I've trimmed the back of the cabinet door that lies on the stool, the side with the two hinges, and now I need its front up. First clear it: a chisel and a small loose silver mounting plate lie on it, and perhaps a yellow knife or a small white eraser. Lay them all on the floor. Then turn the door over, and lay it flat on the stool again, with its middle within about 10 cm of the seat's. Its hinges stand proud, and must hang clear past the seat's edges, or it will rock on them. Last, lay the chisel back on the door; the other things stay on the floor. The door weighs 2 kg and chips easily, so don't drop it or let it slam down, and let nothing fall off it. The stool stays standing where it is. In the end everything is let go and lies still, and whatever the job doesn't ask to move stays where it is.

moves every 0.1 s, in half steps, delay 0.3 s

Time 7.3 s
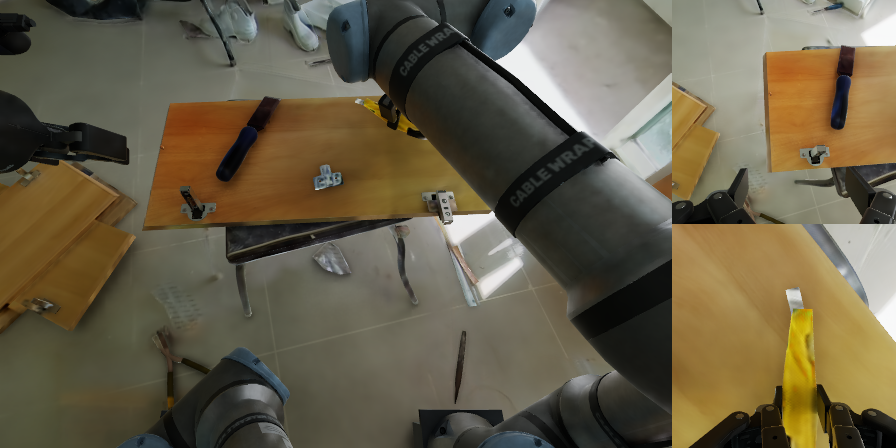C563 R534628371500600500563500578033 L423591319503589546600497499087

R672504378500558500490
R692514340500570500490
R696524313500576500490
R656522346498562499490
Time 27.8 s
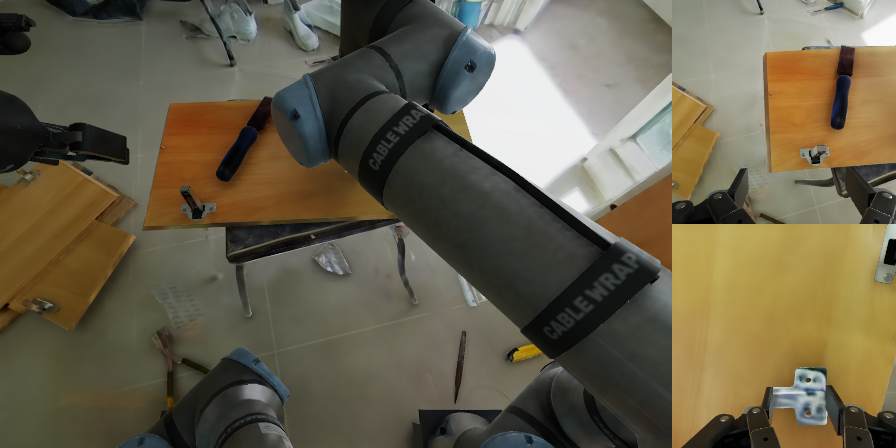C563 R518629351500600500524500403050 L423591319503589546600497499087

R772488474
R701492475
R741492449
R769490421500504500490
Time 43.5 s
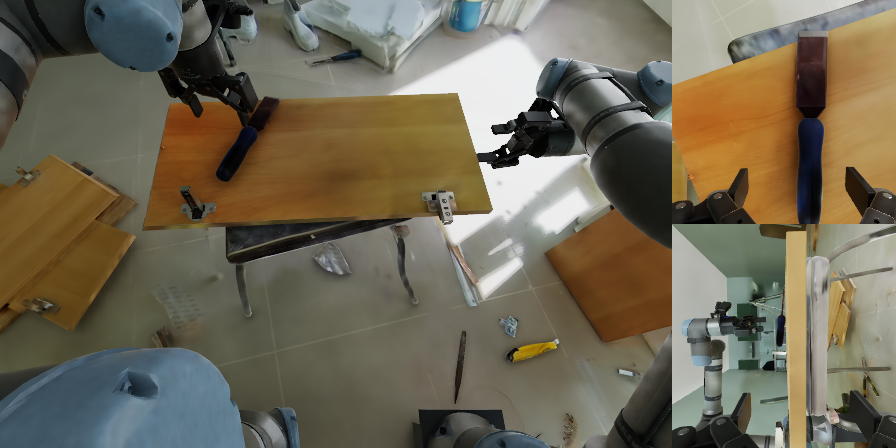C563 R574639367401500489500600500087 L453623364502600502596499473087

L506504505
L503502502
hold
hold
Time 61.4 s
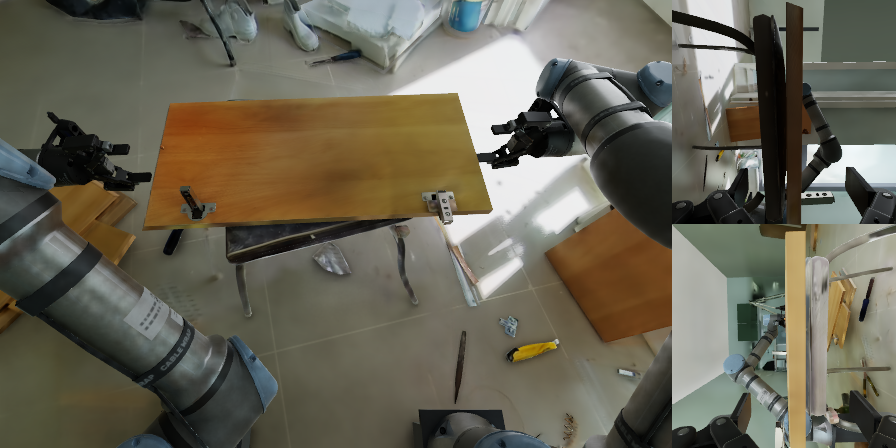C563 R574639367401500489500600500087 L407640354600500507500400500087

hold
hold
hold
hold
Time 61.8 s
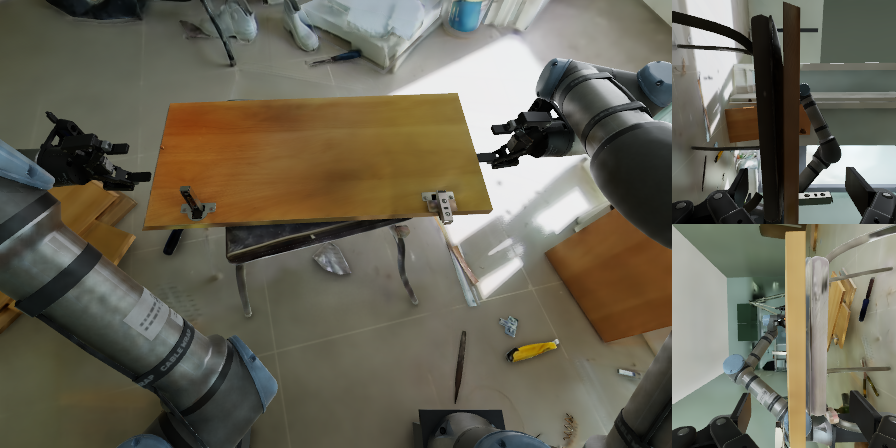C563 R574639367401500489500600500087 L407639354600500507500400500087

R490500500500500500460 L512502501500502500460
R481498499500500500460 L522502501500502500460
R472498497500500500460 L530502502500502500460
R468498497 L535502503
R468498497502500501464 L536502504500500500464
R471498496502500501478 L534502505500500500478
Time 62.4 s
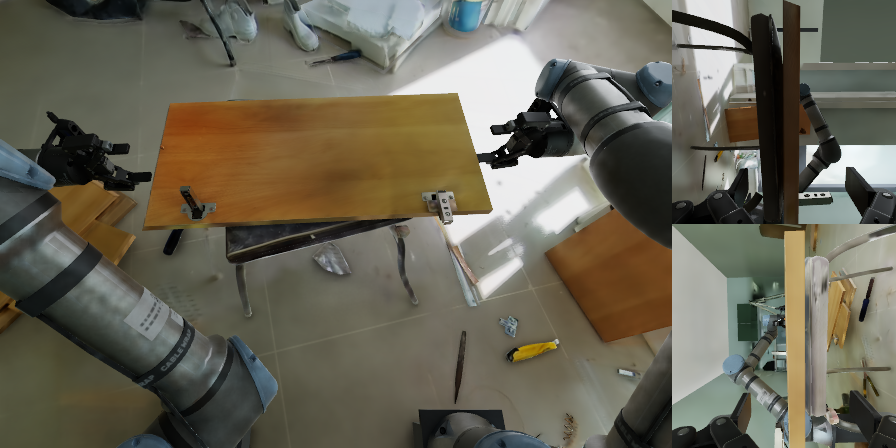C563 R573640367401500489500600500076 L408639354600500506500400500076

R472498497502500501492 L532502503500500500492
R475498497500500500493 L528502503500500500492
R478498496 L526502502
R480498498 L523502502
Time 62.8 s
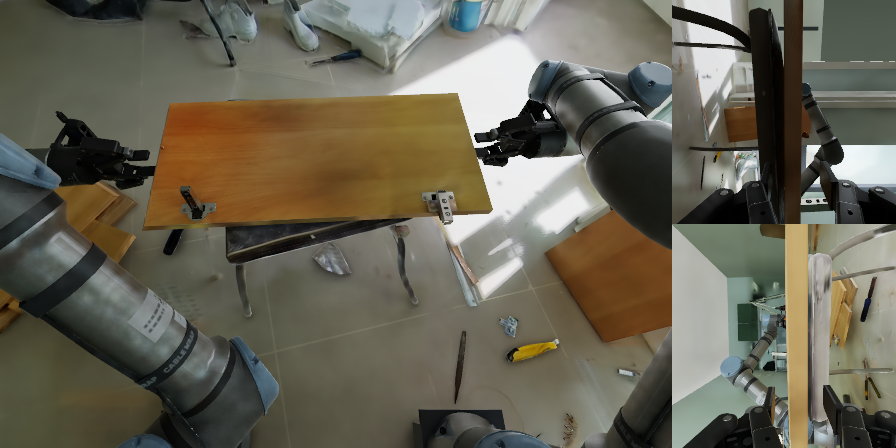C563 R570639366401500489500600500042 L412639354600500506500400500043

R482498497 L520502502
R484498498 L520502502
R484498498 L518502503
R486498499 L516502502
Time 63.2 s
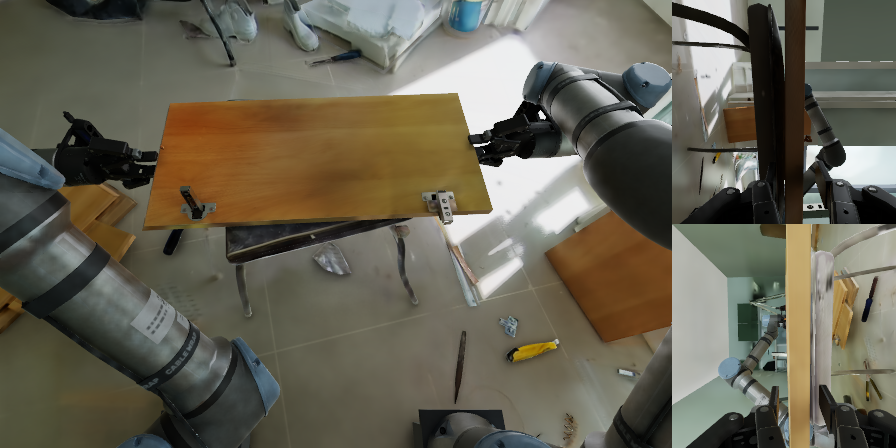C563 R567639366401500489500600500040 L415640354600500506500400500040

R487498498 L516502502
R488498499 L514500501
R488498499 L513500502
R490498497 L512500501
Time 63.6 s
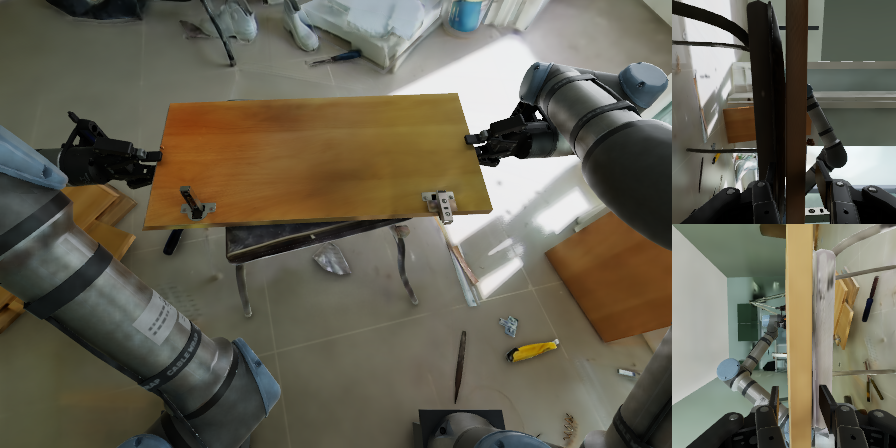C563 R565639366401500489500600500040 L417640354600500506500400500040

R491498499 L510500503
R491498499 L510502503
R491500499 L510502503
R491500499 L510502500
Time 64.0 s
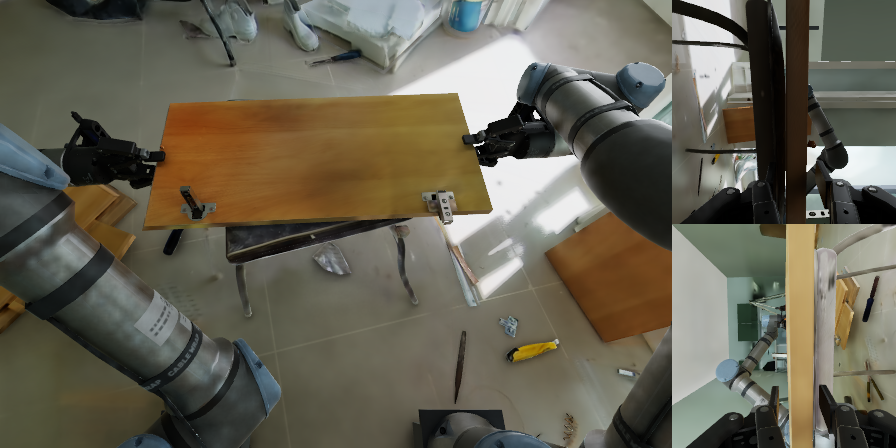C563 R564639366401500489500600500040 L418640354600500506500400500040

R491500499 L510500500
R491498499 L510500500
R491498499 L509500501
R491498499 L510500503
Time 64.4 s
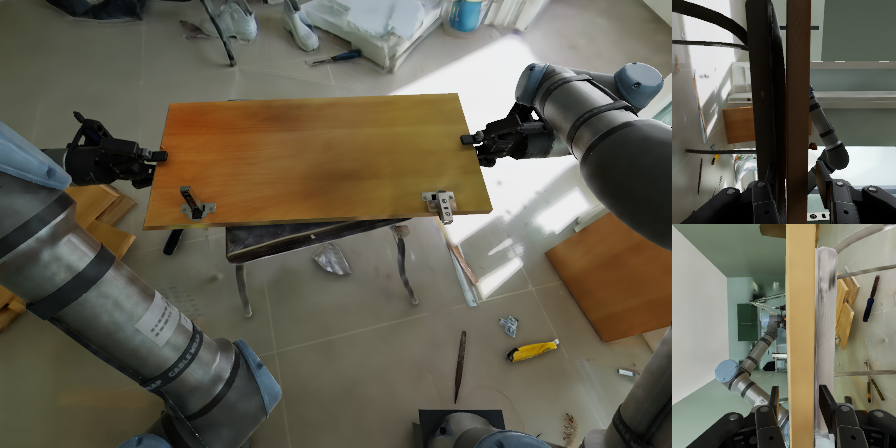C563 R563639366401500489500600500040 L419640355600500506500400500040

R493498500 L509502501
R493498500 L509502501
R496498499 L506502502
L504500501
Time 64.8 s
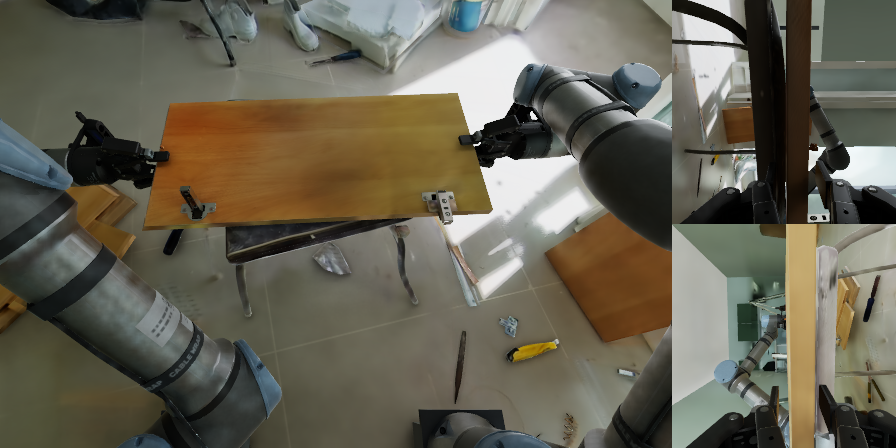C563 R562639366401500489500600500040 L420640355600500506500400500040

hold
hold
hold
hold
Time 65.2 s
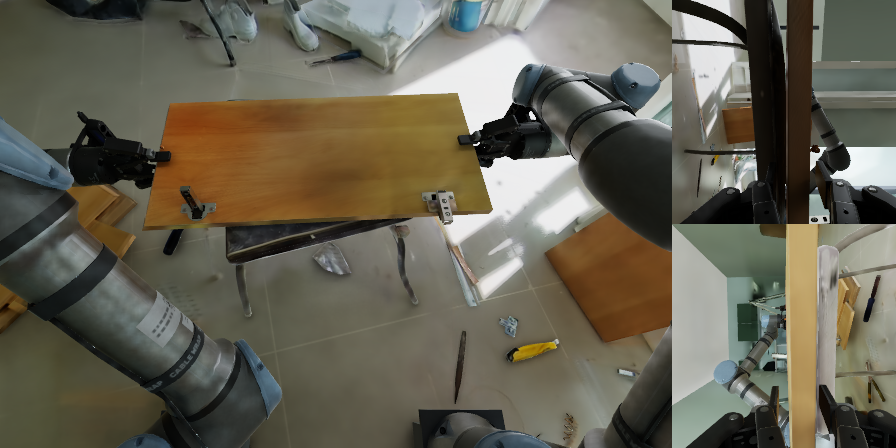C563 R562639365401500489500600500040 L421640355600500506500400500040

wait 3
R500500500500500500460 L500500500500500500460
R500500500500500500460 L500500500500500500460
R500500500500500500460 L500500500500500500460
hold
R500500500500500500471 L500500500500500500471
R500500500500500500481 L500500500500500500481
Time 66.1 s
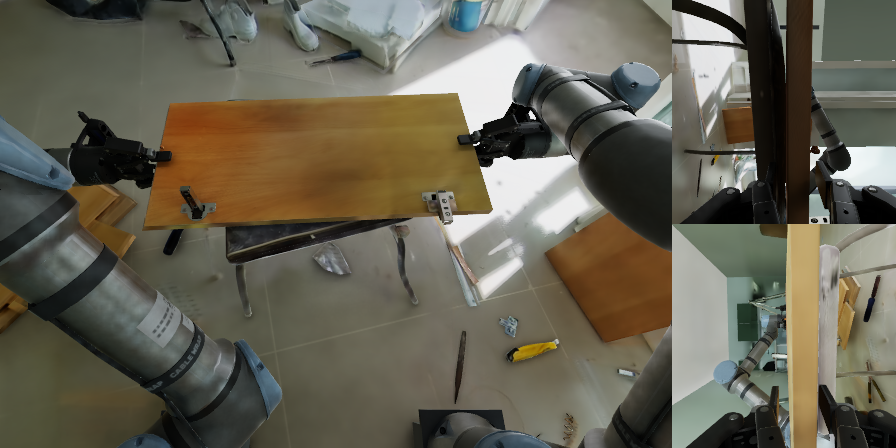C563 R562639365401500489500600500029 L421640355600500506500400500029

R500500500500500500481 L500500500500500500481
R500500500500500500481 L500500500500500500481
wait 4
R500488500494500501490 L500488500496500499490
R500478500490500500490 L500476500490500500490
R500466500486500499490 L500464500486500499490
R500458503481500499490 L500454500481500499490
R500452503481500499490 L500452500478500499490
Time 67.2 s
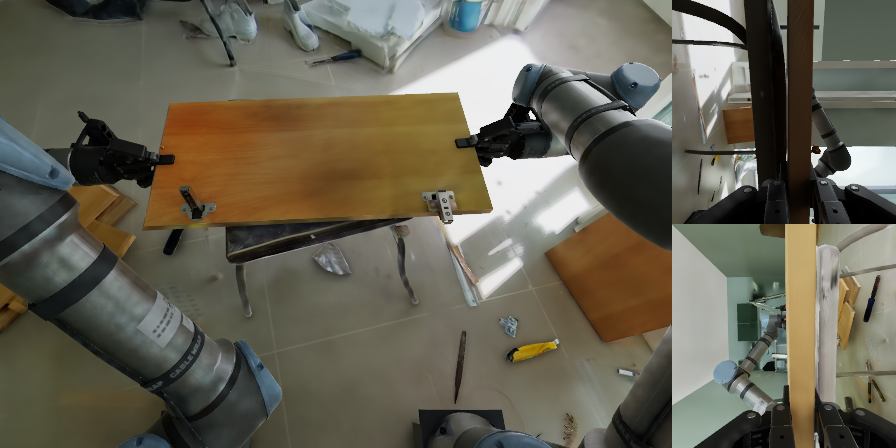C563 R562639365401500489500600499019 L421640355600500506500400501019

R500450503477500498490 L500450500474500498490
R499450502471500499490 L498450499471500499490
R499450502470500498490 L498450499467500498490
R499450502465500497490 L498450499465500497490
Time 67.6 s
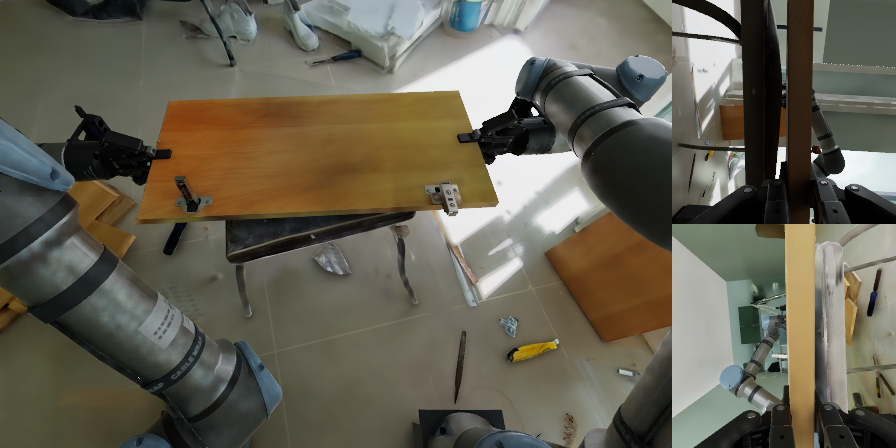C563 R562634365401499489500600491019 L421634355600500506499400509019

R499450502462500498490 L498448499464500499490
R500450503462500498490 L498448499462500498490
R499450504462500498490 L498448499462500498490
R499450504462498498490 L498448499462498498490
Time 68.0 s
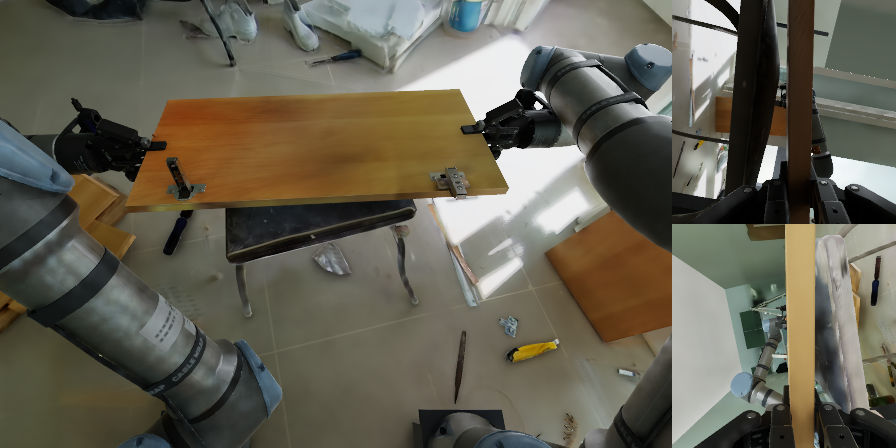C563 R562629366401499489501598479019 L421629355600500506499402521019

R498452506462498498490 L498450499460498498490
R500452507461498496490 L498450499460498498490
R499450509458498497490 L498448499458498497490
R499450509458498497490 L500448500458498497490
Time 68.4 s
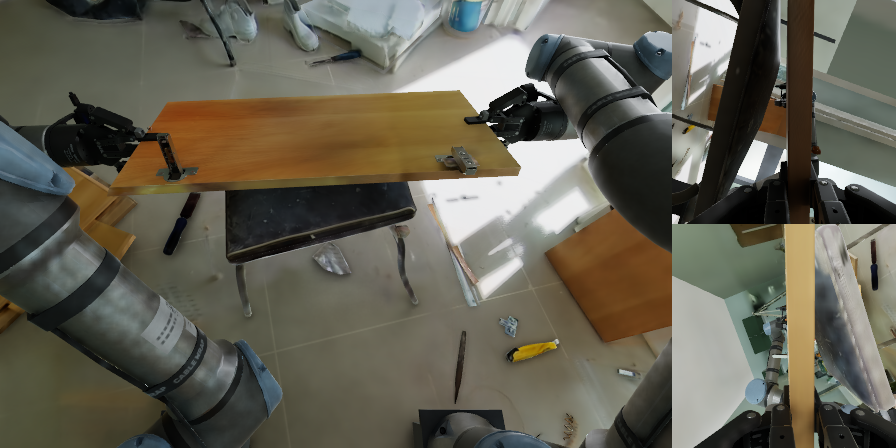C563 R562623366401498489502592462019 L421623355600500507497407538019

R497450510456498496490 L498448499455498497490
R497452510455498497490 L497448500455498497490
R497452515454496496490 L497450500452496498490
R497454515451496497490 L499450502451496497490
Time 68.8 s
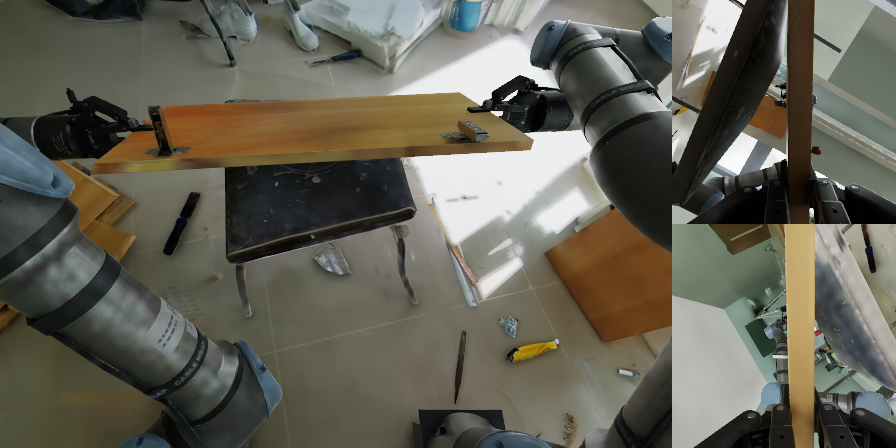C563 R562617367401497489504584446019 L421617355600500507496416554019

R496456519449496495490 L499450502449496495490
R496458519445496495490 L499450502446496496490
R496460522440496494490 L499450502442496495490
R495460524437494494490 L498450503437496494490
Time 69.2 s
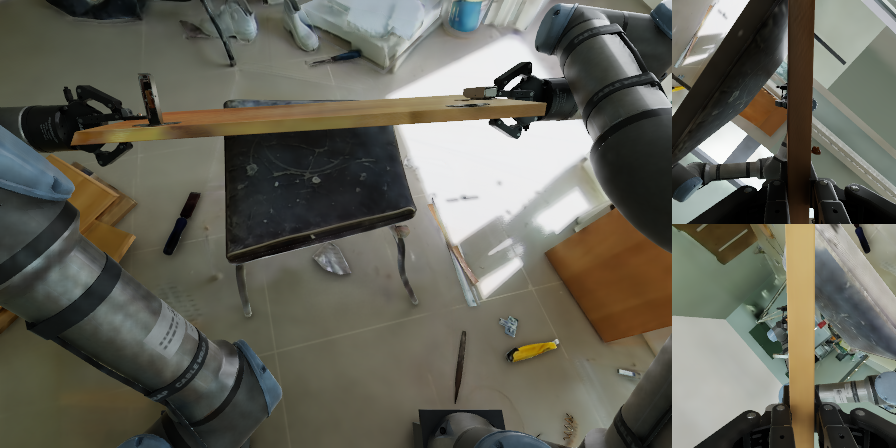C563 R562611369401496488506572431019 L421611355600500509494428569019

R494464525435494495490 L498454503436494493490
R494466525433494494490 L498458503433494494490
R494472525431494492490 L496464505431494492490
R494478525431494492490 L496468505431494492490
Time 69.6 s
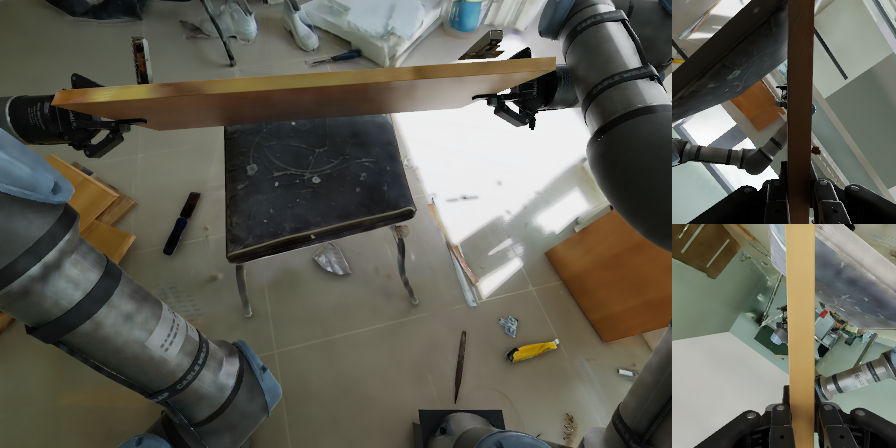C563 R561606371401496487508553415019 L421606355599500510491447585019

R494484525431494492490 L496476505433494491490
R494490525433494491490 L496480505433494491490
R493494527433494491490 L495486506433496491490
R493498527431494490490 L495490506431496490490
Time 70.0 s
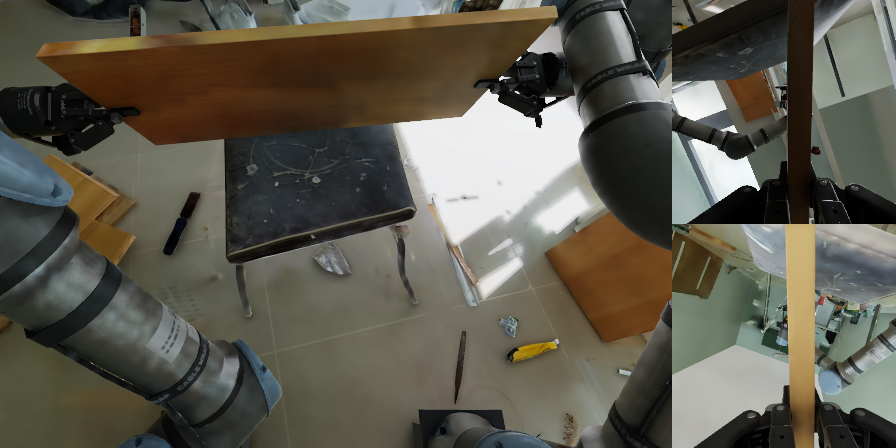C563 R561603374401495487512526404019 L420602355599500513488474596019

R493502527431494490490 L495496506431496490490
R493506527431494490490 L495500506431496490490
R493514527431496490490 L496508505431494490490
R493518527431496490490 L496514505432494488490
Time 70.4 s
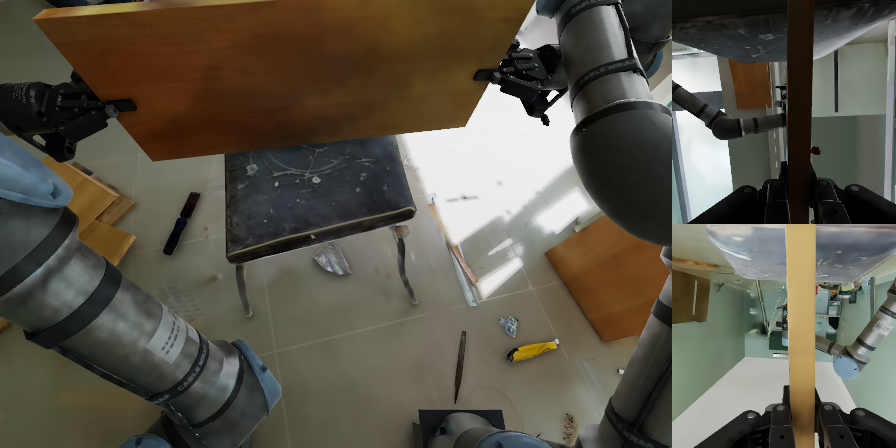C563 R560602377401495486514498401019 L420600356599500514486502599019

R493524527432496488490 L496522505432494488490
R493530527432494488490 L496526505432494488490
R495536528435494488490 L496532505434494489490
R495540528435494488490 L498536503437494489490
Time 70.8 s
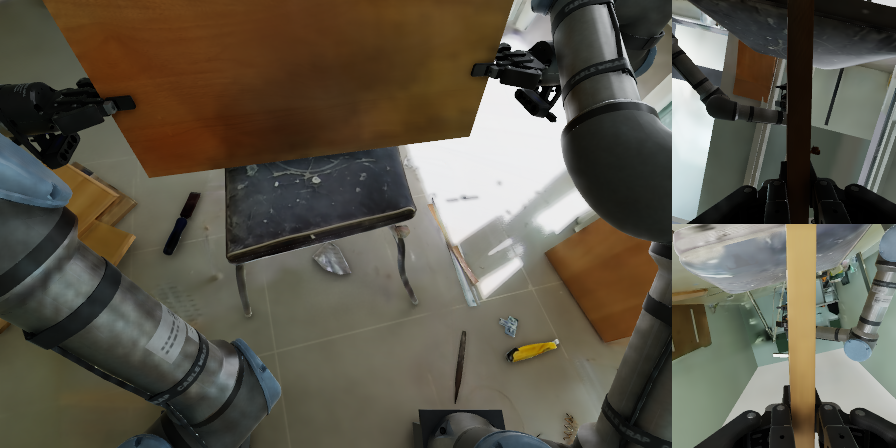C563 R559603381401495485516469406019 L420602357599500517484531594019

R496542526439494488490 L498538503439494488490
R495544524442494488490 L499540502444494489490
R496544522445494490490 L499542502447494489490
R498546520448494490490 L499544502448496490490
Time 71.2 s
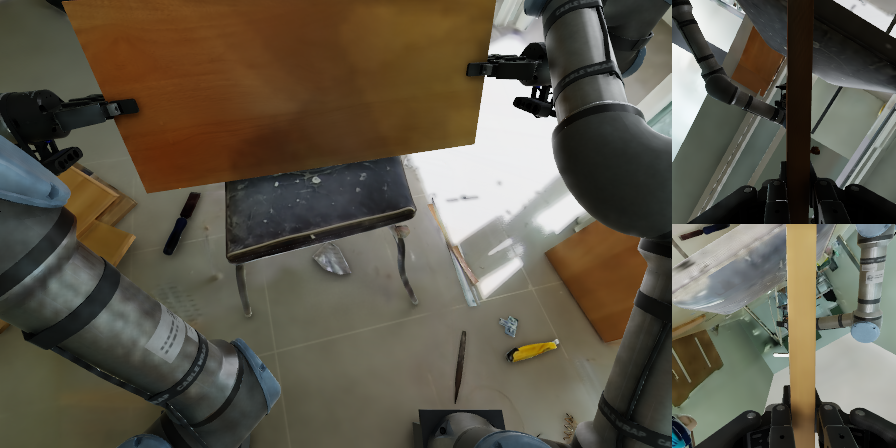C563 R559607384401496484515444419019 L420606357598500519484556581019

R497546518451496489490 L499546502451496489490
R498548516453496490490 L499548502451496489490
R497548515454496489490 L499548502454496489490
R498550513455496490490 L499548502455496490490
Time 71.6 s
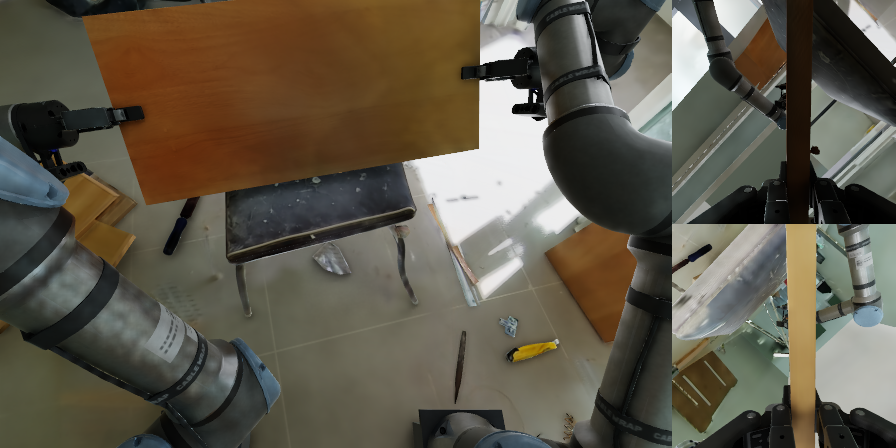C563 R558612386401497483514428432019 L420610358598500521486572568019

R497550510455496490490 L498550503455498490490
R499550509457498491490 L498550503458498490490
R498550506460498491490 L498550503458498490490
R499550504460498491490 L499550502460498491490
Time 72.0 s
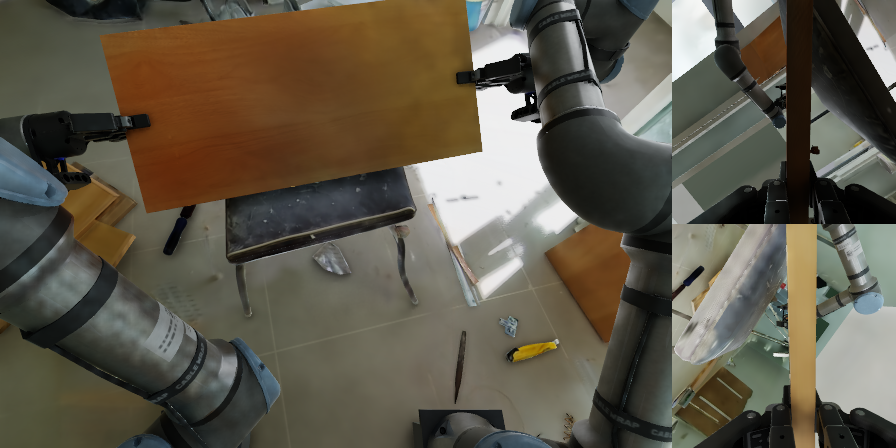C563 R558617388402497482512416447019 L420615358598500522488584553019

R499550504461498492490 L499550502460498491490
R500550503461500492490 L499548502461498492490
R499548502464500491490 L497546500464500491490
R500544500466500493490 L497544500467500491490
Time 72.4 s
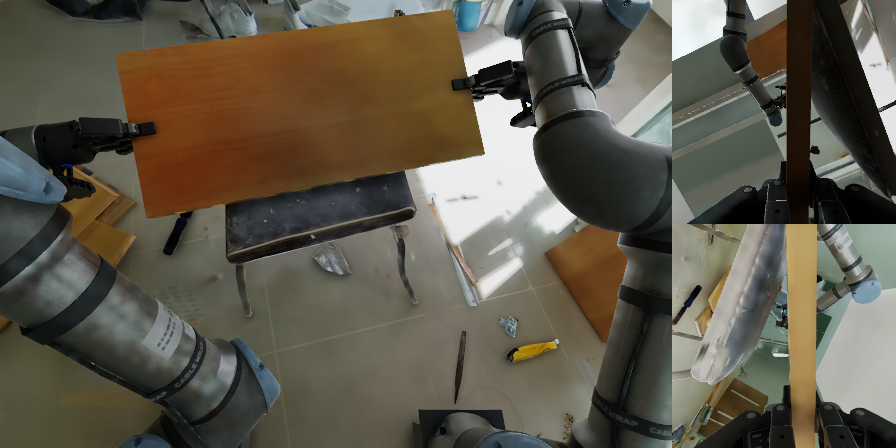C563 R558622389402498482509408463019 L420621358597500523491592537019

R500540500470500493490 L497540500473500493490
R500534500475500494490 L497536500475500494490
R500530500477500494490 L497534500476500495490
R500528500479500495490 L497530500479500495490
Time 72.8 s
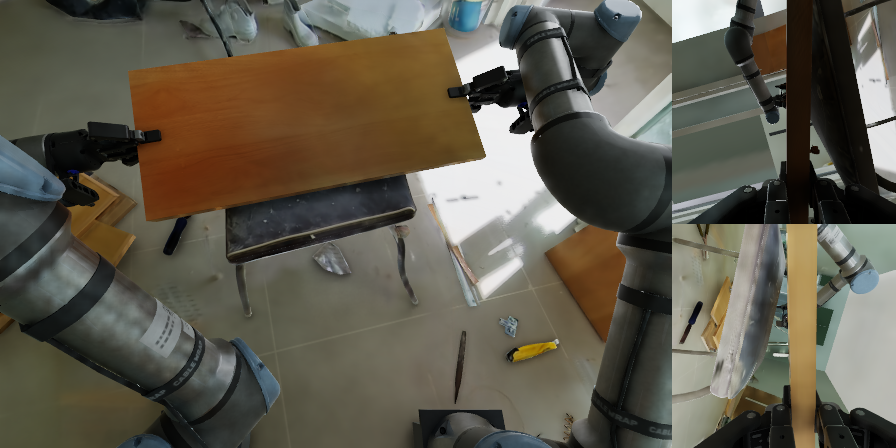C563 R558629389402499482505402479019 L420627358597500523495598521019

R500526500481500496490 L499528502481500496490
R500522500484500496490 L499526502484500496490
R500520500485500497490 L499524502485500497490
R502520501487500498490 L499522502485500497490
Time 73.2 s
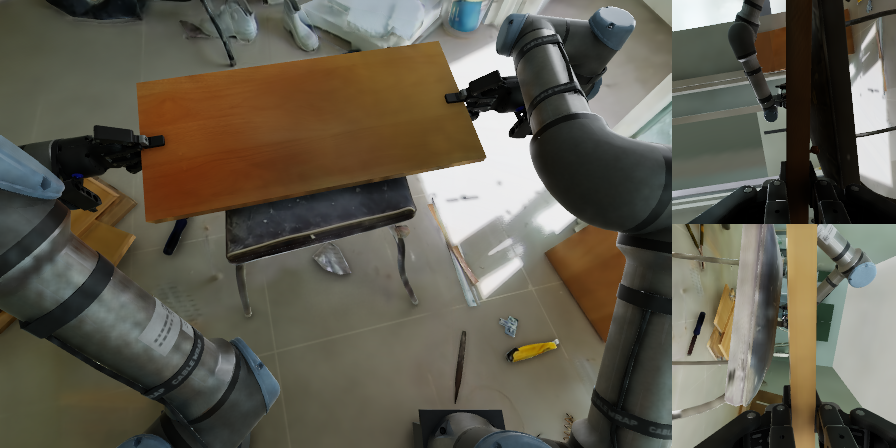C563 R558632389402499482503401488019 L420631358597500523497599512019

R502518501488500496490 L500520500488500496490
R502518501490500497490 L500518500488500496490
R502518501490500497490 L500516500490500497490
R501516498491500499490 L498514499491500499490
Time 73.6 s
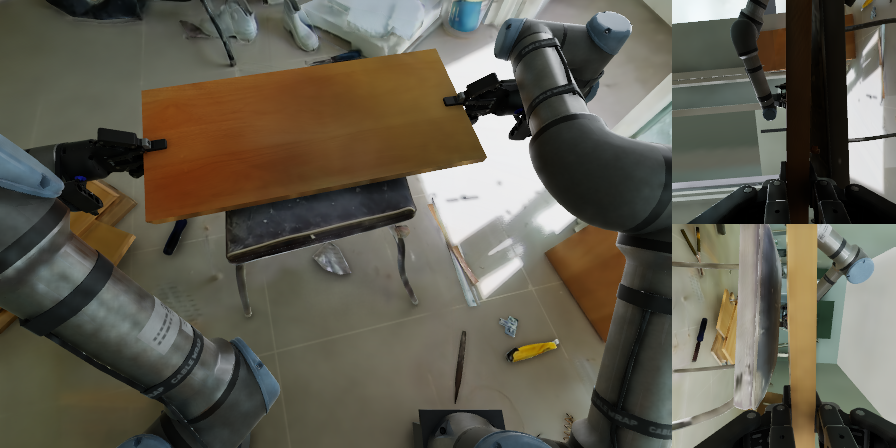C563 R558634389402500482501400494019 L420633358597500523498600506019

R501516498 L498514499494500498490
R501516498 L498512499
R500514500 L500512500
R500514500 L500510500
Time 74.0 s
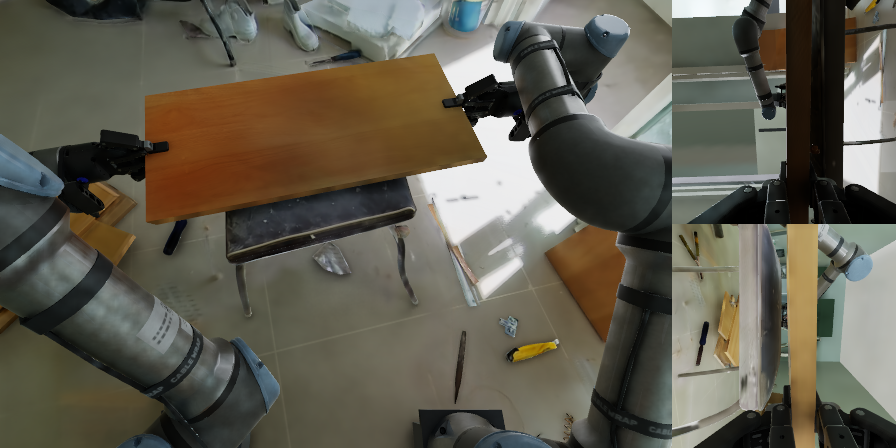C563 R558636389402500482500400498019 L420635358597500523499600502019

R500514500 L500510500
R500514500 L499510502
R500512500 L497510500
R502512501 L497510500497500500490
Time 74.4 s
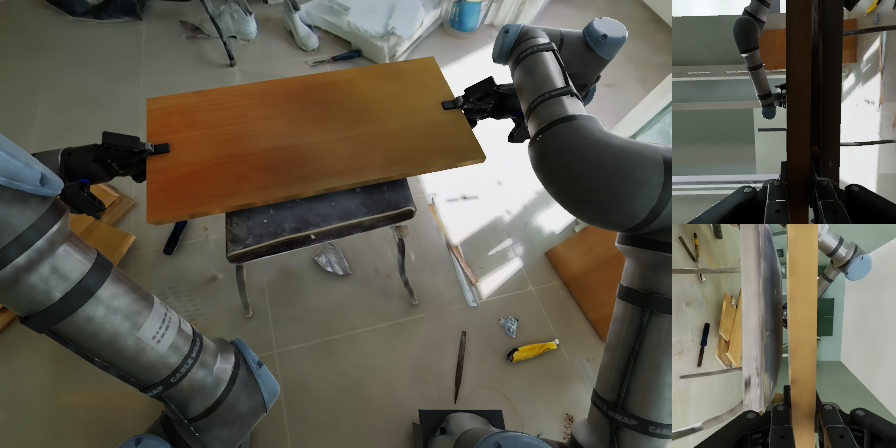C563 R558637389402500482500400499019 L420636358597500523500600501019

R502512501 L500512500
R502512501498500499490 L500512500
R502512501 L500510500
R500512500 L500510500
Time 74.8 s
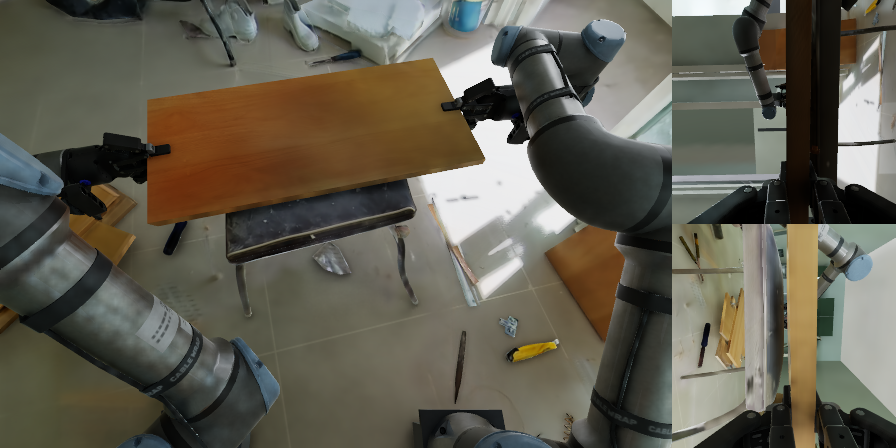C563 R558638389402500482500400499019 L420637358597500523500600501019

R501510498 L500508500
R501506498 L498506499
R501504498 L498504499
hold
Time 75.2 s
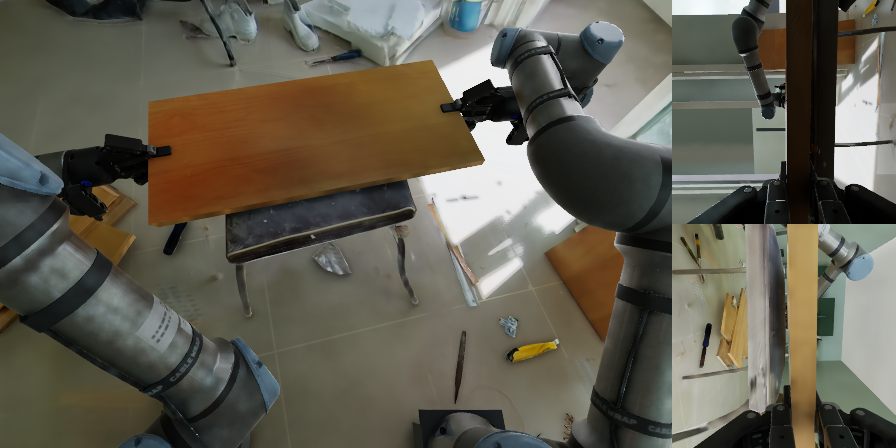C563 R558639389402500482500400499019 L420638358597500523499600500019

hold
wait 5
R502498501500500500517 L499500502500500500540
R502498501500500500517 L499500502500500500540
R502498501500500500517 L499500502500500500540
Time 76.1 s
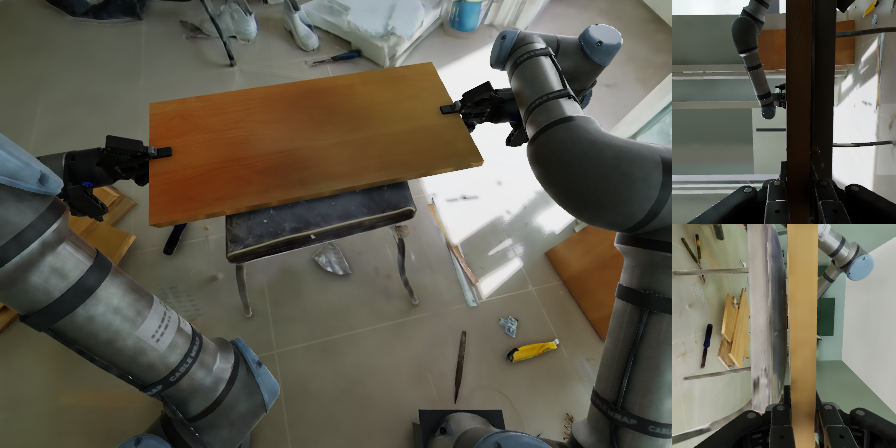C563 R558640389402500482500400500019 L420639358597500523500600500019

R502498501500500500517 L499498502500500500540
R502500501500500500514 L499498502500500500540
L499498502500500500540
R512502504 L487500498500500500533
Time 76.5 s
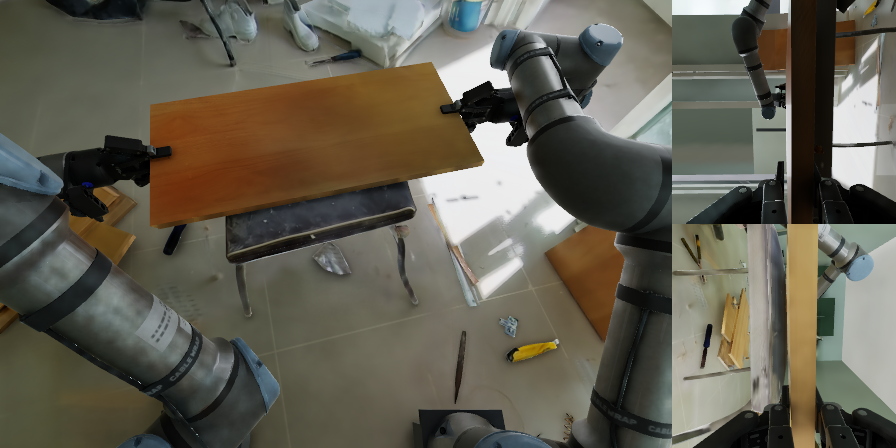C563 R558639389402500482500400500036 L419639358597500523500600500040

R524502505 L476500495500500500529
R534504507 L466500493500500500524
R541506508 L460500491500500500513
R539506508 L463500490
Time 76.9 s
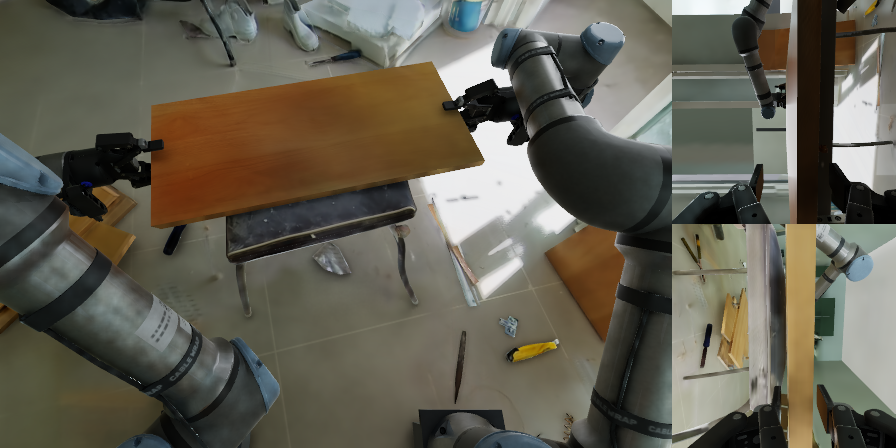C563 R558639389402500482500400499036 L419638358597500523500600500069

R537506507 L463500490
R535506506 L464500491
R535506506 L464500491
R533506506 L467500491
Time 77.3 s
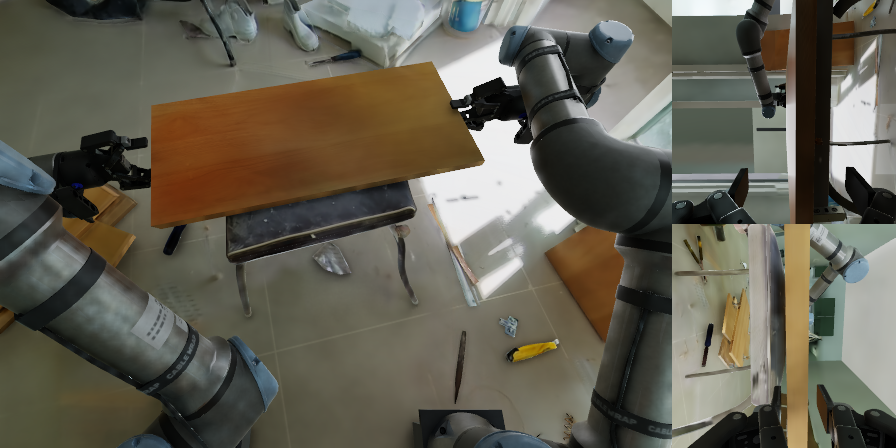C563 R563639390402500482500400499036 L414638357597500523500600500087

R531506505 L470500493
R528506505 L473500493
R524506505 L475502494
R522506504 L477502494
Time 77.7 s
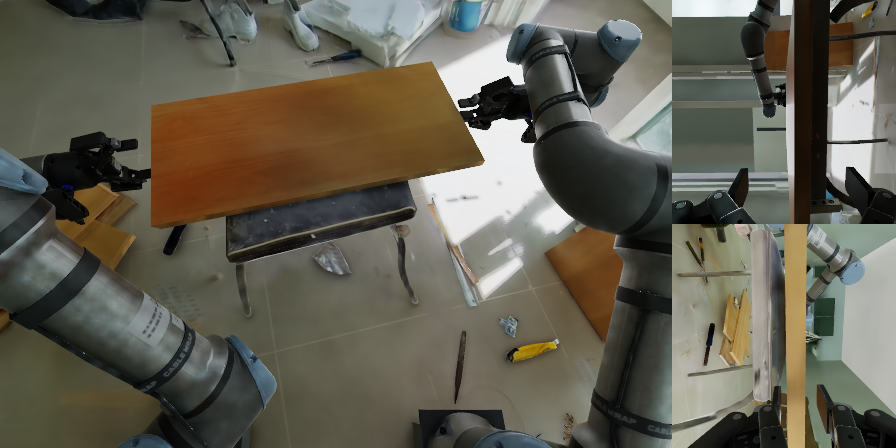C563 R567639391402500482500400500036 L410638356597500523500600500087

R515506503 L484502496
R513506502509500501500 L488500496
R510506503519500504500 L490500497503500502500
R509506501533500506500 L491500499505500506500
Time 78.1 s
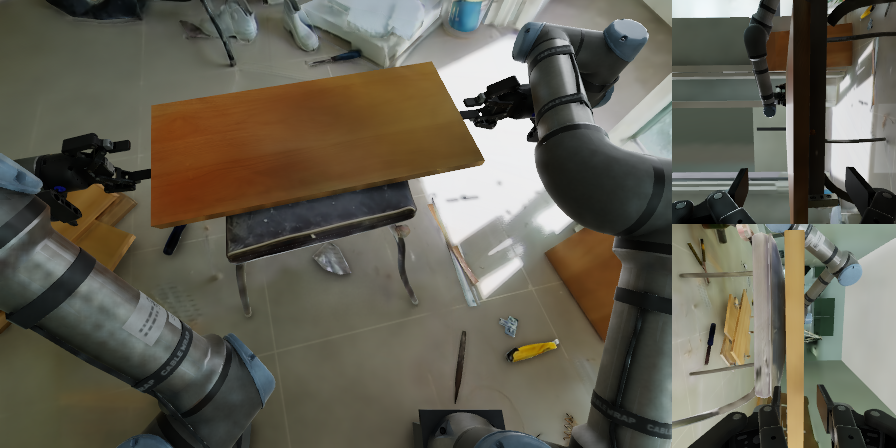C563 R570639391402500482500400500036 L407639355597500523500600500087

R509506501541500508500 L491500499507500507500
R509506501552500510500 L491502499511500513500
R509506501556500511500 L491500499512500514500
R508506503561500512500 L492500497514500518500
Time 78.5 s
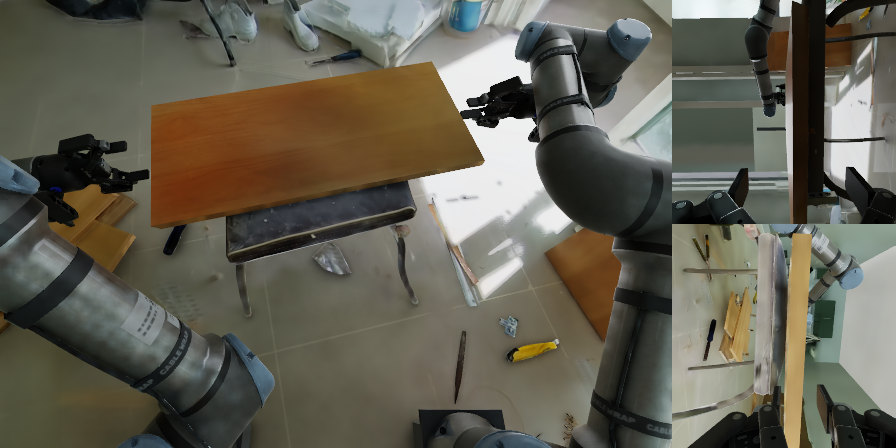C563 R571639391402500482501400492036 L406639355597501523499600501087

R508506503562500513500 L492500497518500520500
R506506502565500512500 L492500497519500521500
R507506500567500514500 L492500497522500524500
R507506500567500514500 L492500497523500526500
